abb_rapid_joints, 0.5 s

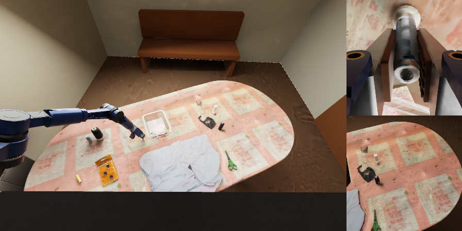R joints -93 58 143 -94 124 15, 327 -506 701, 78 1 -63, 2 -100 1, 75. L joints 35 82 -32 86 -32 7, 533 219 43, 22 -17 -96, 61 79 1, 13. Torso joints 298. Base. Camera 23 1 929, 61 1 -79, 0 -100 -1
T_ROB_R: MoveAbsJ [-92.7,58.0,142.7,-93.7,123.6,15.0], vmax, fine, tool0;
T_ROB_R: g_MoveTo 75.1;
T_ROB_L: MoveAbsJ [35.1,81.6,-32.3,86.5,-31.5,6.8], vmax, fine, tool0;
T_ROB_L: g_MoveTo 13.2;
Set_torso [297.9];
Set_base [0.0,0.0,0.0];

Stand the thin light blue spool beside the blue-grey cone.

T_ROB_L: MoveAbsJ [33.5,76.5,-40.7,90.7,-33.0,0.6], vmax, fine, tool0;
T_ROB_L: g_MoveTo 7.9;
